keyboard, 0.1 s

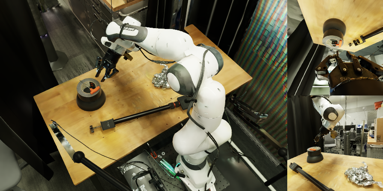R -220 1015 793, -51 72 -47, 75 10 -66, 35. Camera 1210, 0 83 56, 100 0 0

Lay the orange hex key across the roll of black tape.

esc
